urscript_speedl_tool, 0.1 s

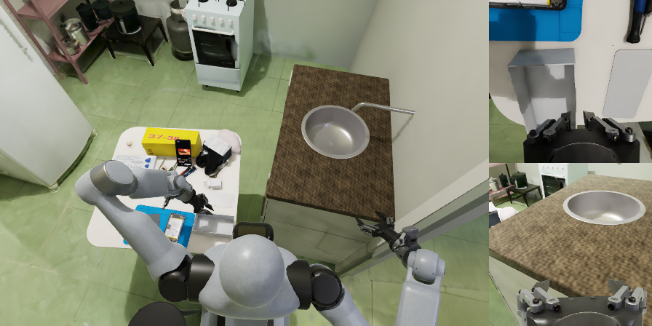R 497 1073 401, -24 57 79, 96 0 29, 90. L -150 1238 474, 47 88 -6, 12 0 99, 20. Camera 1311, 0 86 52, 100 0 0

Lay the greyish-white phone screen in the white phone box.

speedl(in_tool([0.000, 0.000, 0.000, 0.00, 0.00, 0.00]), a=5) # right
rq_move(0) # right
speedl(in_tool([-0.182, 0.201, -0.017, 0.04, 1.01, 0.17]), a=5) # left
rq_move(83) # left
